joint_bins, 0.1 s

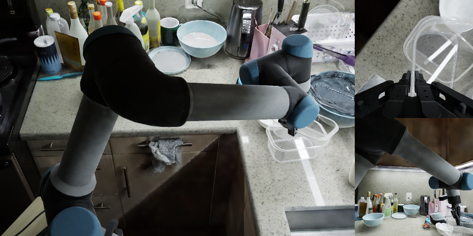R joints -220 -64 85 -117 -98 -112, 584 -355 174, -1 -18 -98, 95 -30 4, 7. Camera -271 -400 1013, 63 32 -71, 45 -89 0

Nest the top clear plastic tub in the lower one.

123 130 125 131 140 100 1
